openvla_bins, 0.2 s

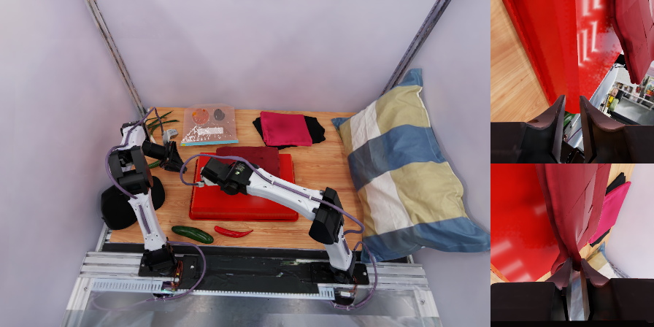R -1 32 917, 1 -15 99, 0 -99 -15, 9. L -247 19 1032, 83 29 47, 55 -38 -74, 19. Camera 995, 1 -53 -85

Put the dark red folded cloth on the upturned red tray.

127 146 135 124 128 127 0 128 128 128 128 128 128 54
